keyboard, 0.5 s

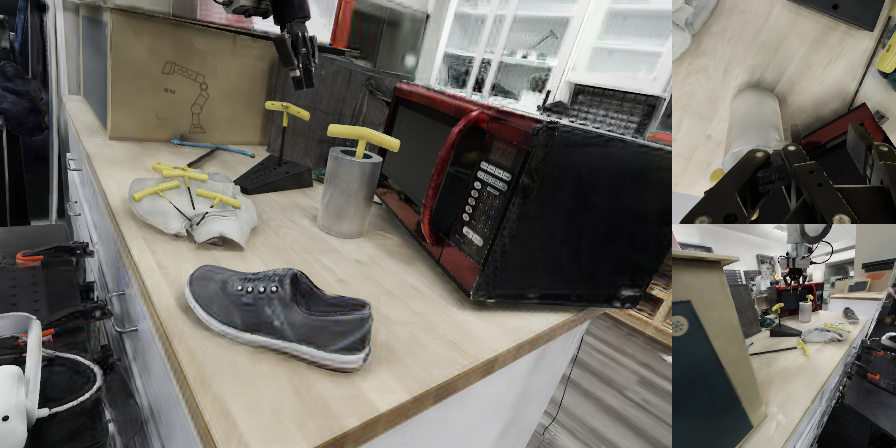R -55 56 859, 34 94 -4, 38 -10 92, 42. Camera 307, 7 38 92, 98 -18 0

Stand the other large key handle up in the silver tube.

> a33 f4 w50 k2 e5 j1
